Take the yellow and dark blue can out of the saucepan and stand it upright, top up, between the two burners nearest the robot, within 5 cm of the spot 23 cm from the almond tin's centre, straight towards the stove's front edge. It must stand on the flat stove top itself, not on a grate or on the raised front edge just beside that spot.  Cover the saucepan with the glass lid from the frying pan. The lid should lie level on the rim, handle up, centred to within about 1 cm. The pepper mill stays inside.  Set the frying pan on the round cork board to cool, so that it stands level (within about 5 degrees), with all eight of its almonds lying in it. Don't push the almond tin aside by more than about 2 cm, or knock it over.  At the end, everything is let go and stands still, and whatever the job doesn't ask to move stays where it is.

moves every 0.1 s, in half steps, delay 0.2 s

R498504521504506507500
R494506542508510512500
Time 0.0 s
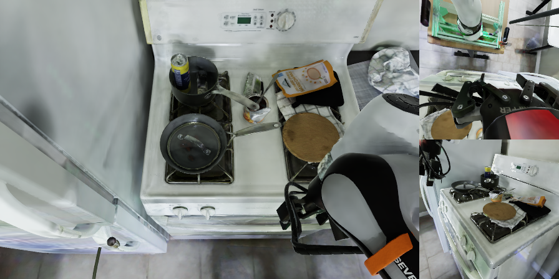C563 R549656276480594471404476488087e587578181

R491510564512516519492
R489514577512520525492
R489516583514522529490
R490518587515522529500
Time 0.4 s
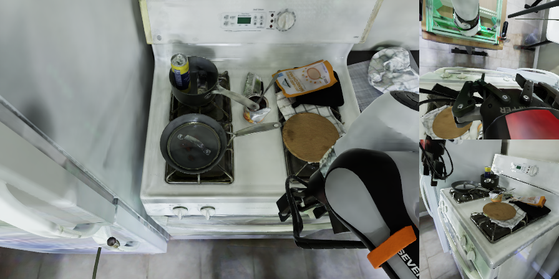C563 R548657283473594477405471492079e587578182

R492518587515522529492
R492516587515522529500
R491516585515522529492
R492514587517522528500
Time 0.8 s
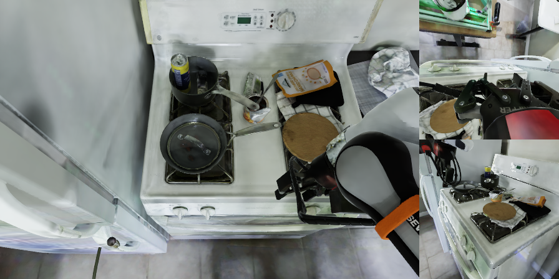C563 R547659296459590488409458500071e588577187

R492514587517522528492
R494514586517522526500
R494516586517522526492
R492516587517522526500
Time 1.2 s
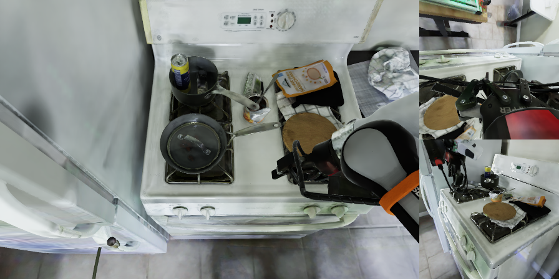C563 R545661308446584500416446506061e588575193

R492516587517520526493
R490516587517520526500
R492512561512514519500
R492510559512514517496
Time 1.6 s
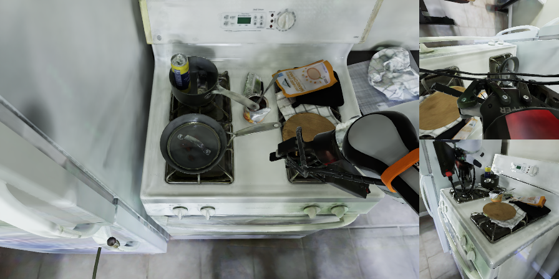C563 R544664322435575514426434511054e588574199

R491504557512512517495
R492502559514512517495
R496502545510510512500
R497502543509508510500
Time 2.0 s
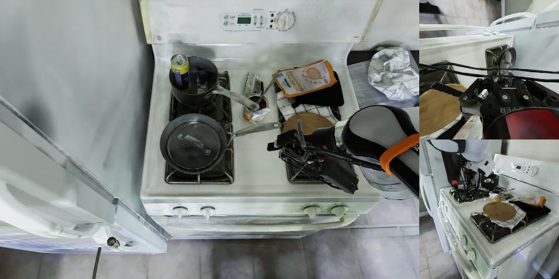C563 R543665328431569521432428512049e588574204

R496500539507508508500
R496498539507508508500
R497498537507508508500
R497498537509506508500
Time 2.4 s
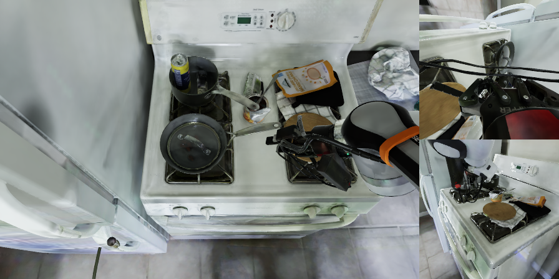C563 R542666332429566526435425513049e587574207

R498500534508506506500
R498500534508506506500
R499500530506506505500
R499498523506504505500
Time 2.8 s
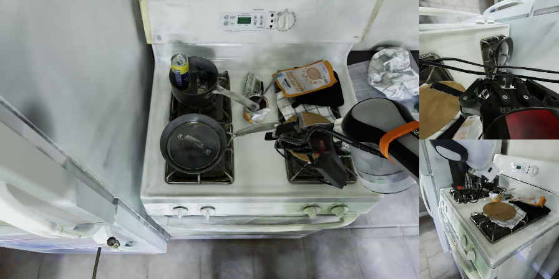C563 R542666335428563529438423513049e587574209

R500498519
R499496517
R500496515
R500496515
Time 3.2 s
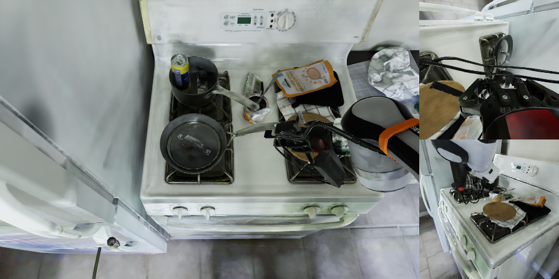C563 R542667336427562530439422513049e587574211

R499496511
R501498508
hold
hold
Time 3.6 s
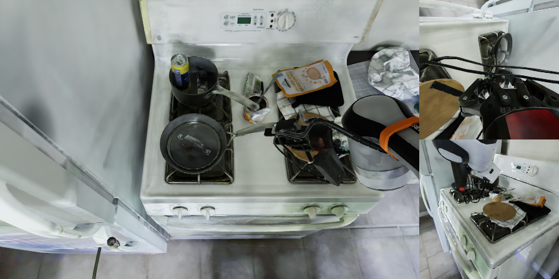C563 R542666338427561532440421512049e587574211

hold
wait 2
R494518508505506509500
R487538519509512516500
R485560524512516524500
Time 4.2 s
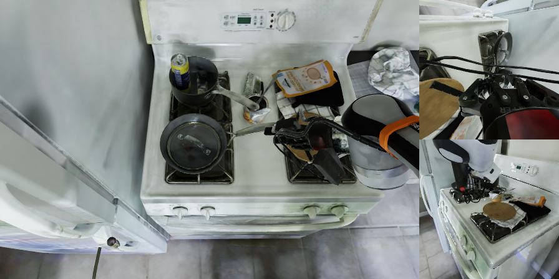C563 R542666339427559533441420512049e587574213

R483576524512516525500
R477574528512514525500
R470566532512512525500
R456546533512506525500
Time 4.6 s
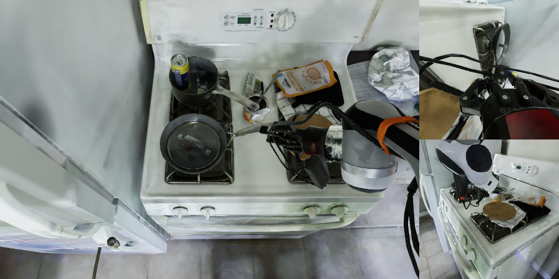C563 R539674344423547544453412511049e585575220

R445530538514502525500
R443516539514500523500
R443510539512498519500
R450506535509498516500
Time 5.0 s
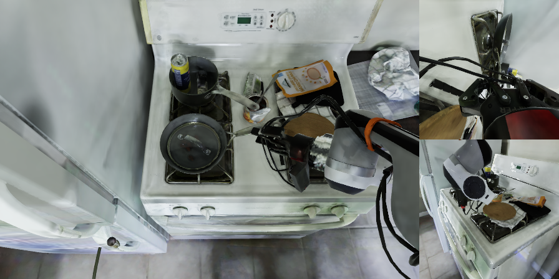C563 R532681348420534550464407507049e581577231

R455504529509498514500
R464500520506498513500
R473498513506496511500
R483494505503496510490
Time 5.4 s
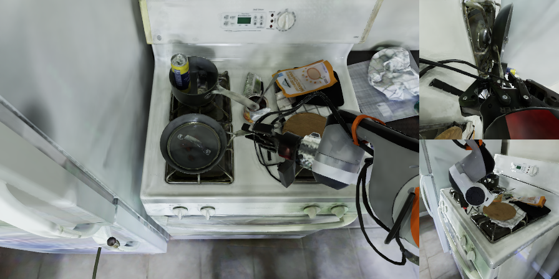C563 R526683353419527552470405503049e578579238

R489492504502496508490
R490490501502498506488
R492490501502498506495
R491490499502498506491
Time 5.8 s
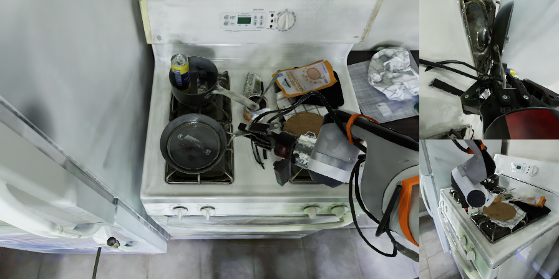C563 R525684354418525551471404502038e577580240

R491490497501498504495
R491490497501498504491
R491490497501498504495
R492492496501498504472
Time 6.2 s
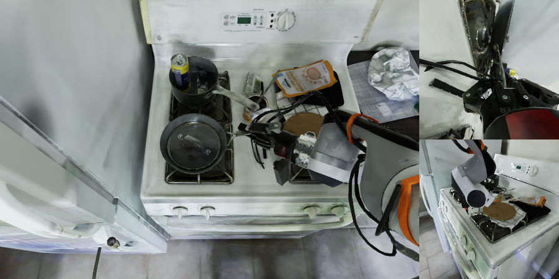C563 R524684354418525551472404501025e577580240

R497494497501498504476
R502496499501500502480
R504496499501500502490
R504498499500500500490
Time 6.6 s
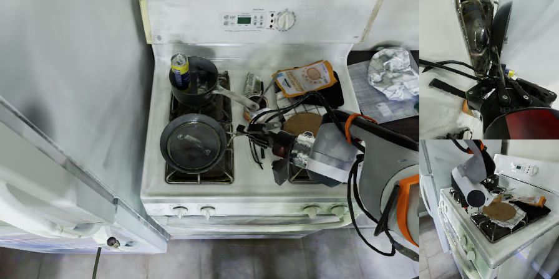C563 R523683354417523551473404501010e577580240

R504498499500500500490
R504498499
R504498499
R504498499
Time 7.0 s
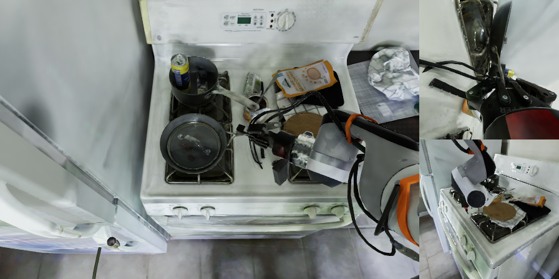C563 R523683354417523551473404501010e577581241

R504498499
R504480499499500503490
R502462499497500505490
R501442497498500507490
R499426496497500509490
R497426497497500509490
R492430496497500509490
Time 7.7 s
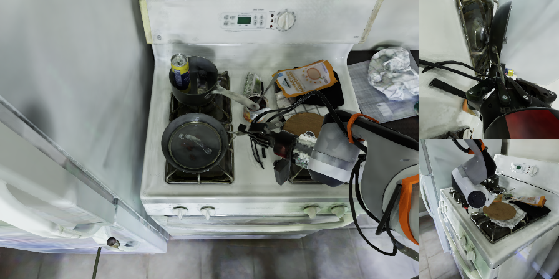C563 R525682354417523551473404501010e578580240

R491438497497500509490
R488442495497500511490
R488444495497498511490
R488444495497498511490
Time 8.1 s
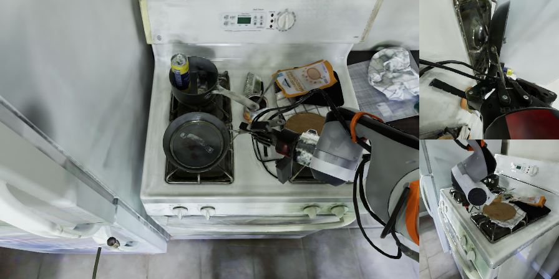C563 R525681354418524551472404501010e578580238

R488448495497500511490
R490458495499500509490
R492476494498500507490
R496494495
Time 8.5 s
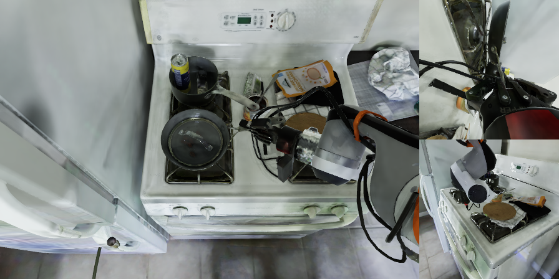C563 R524674354417521551476403501010e579579236

R497506497
R497510499
R499508503
R497506505
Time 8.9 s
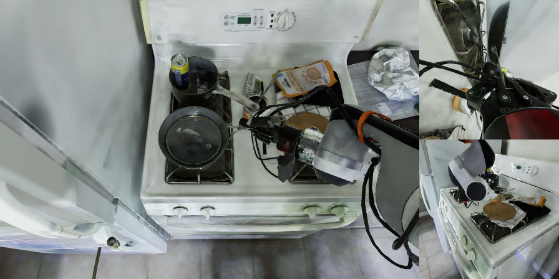C563 R524673353416521551477403502010e579578234

R498504507
R501504508
R501504508
R501504508
R502502508
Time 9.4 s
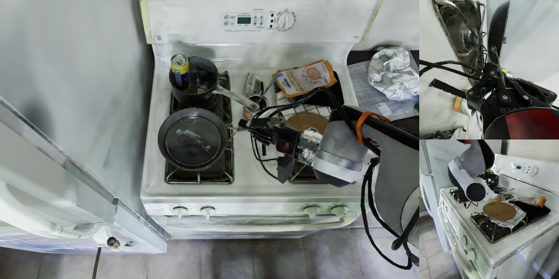C563 R523674353416521551478403503010e579578234

R502500508
R502498508
R501498504
hold
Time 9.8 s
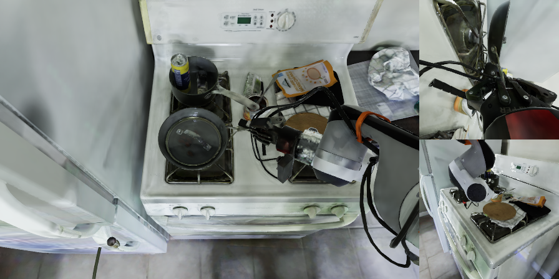C563 R524674354416521551477403502010e579578235

hold
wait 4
R523500495
R547500489
R570500484500502500490
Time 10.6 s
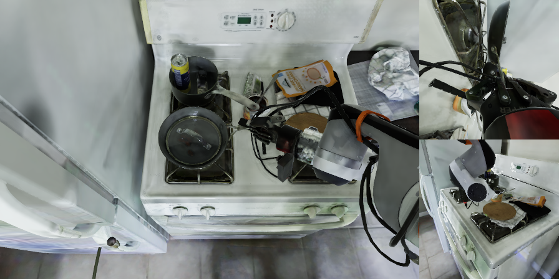C563 R524674354416521551477403502010e579578235

R586500475
R591498471500504500490
R592492465
R588486461
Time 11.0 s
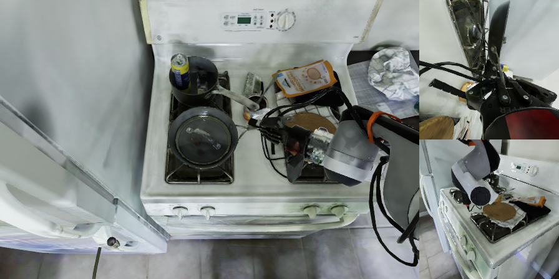C563 R535675354417521552477403502010e581578235

R586482460501502502490
R584482461501504502490
R585482463
R583484463499506503490
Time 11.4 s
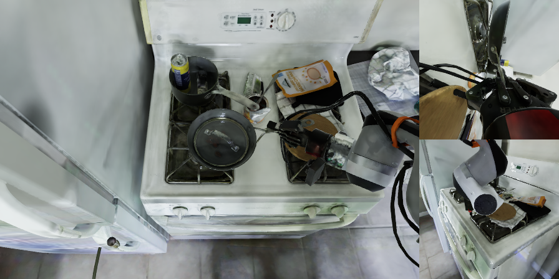C563 R548675352419521554476403502010e585578233

R583484463499506503490
R583484465499508503490
R583484465499508503490
R584482467499508503490
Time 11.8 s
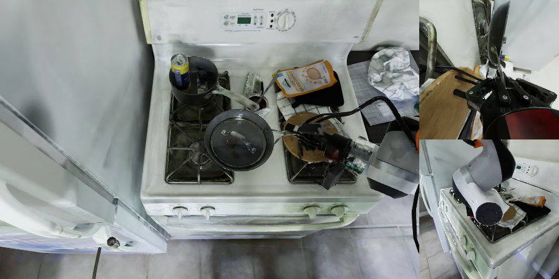C563 R561675349421521557476403503010e588577231

R583482469499510503490
R583482471499512503490
R582482474499512503490
R582482474499514504490
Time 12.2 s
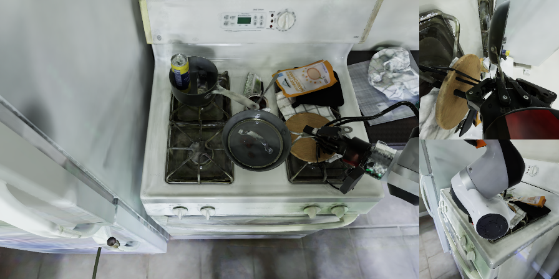C563 R575675347424521562476403504010e590577230

R583482476499516504490
R583484478497516505490
R581484478499516503490
R582484480499516504490
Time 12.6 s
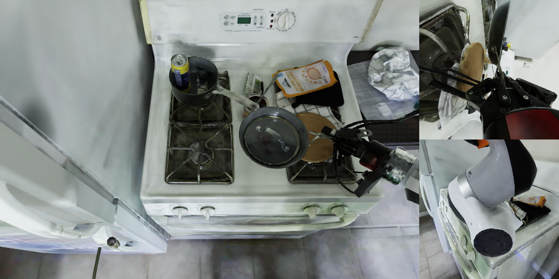C563 R588675347430521568476403506010e592577228

R581482485499516504490
R582482487499516504490
R584484492499516503490
R585484496497516503490
